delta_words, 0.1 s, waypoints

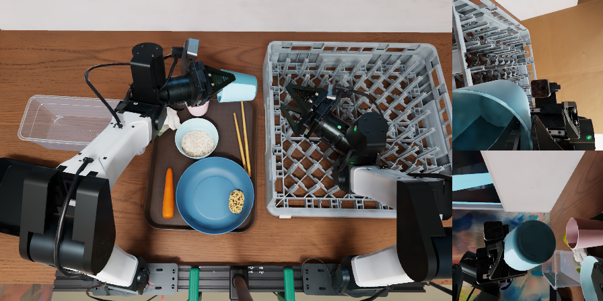R 144 590 331, -77 1 63, 3 100 2, 90. L 6 556 366, 91 21 35, 28 -95 -17, 7. Camera 792, 0 94 33, 100 0 0

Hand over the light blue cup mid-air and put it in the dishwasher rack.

R left 3 up 1 tipnear 2 ccw 1 tipleft 2 close 1 L right 3 down 1 near 15 tipnear 11 cw 2 tipright 6 close 7
